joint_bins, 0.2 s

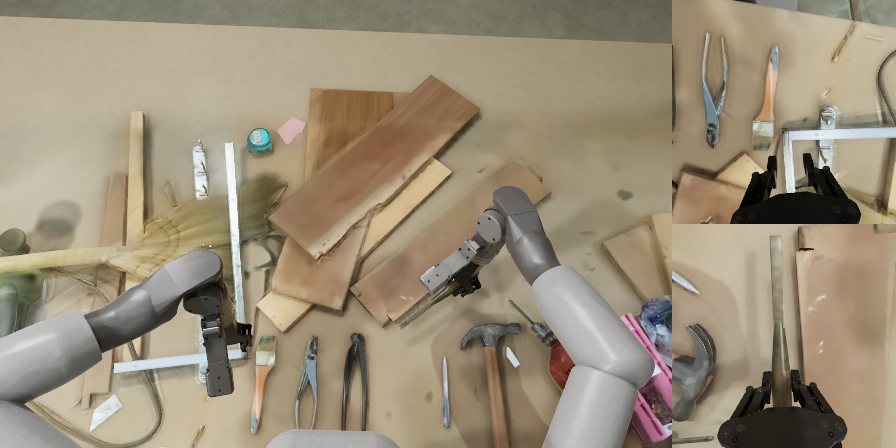R joints 95 26 -129 -50 32 -26 69, 507 -216 60, -15 17 -97, 76 65 0, 23. L joints -128 53 135 -113 -14 -30 -72, 320 226 144, -14 -3 -99, -22 98 0, 31. Camera 67 12 1170, 46 3 -89, 7 -100 0

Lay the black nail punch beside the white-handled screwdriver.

127 128 128 128 128 128 128 0 128 128 128 128 128 128 128 111
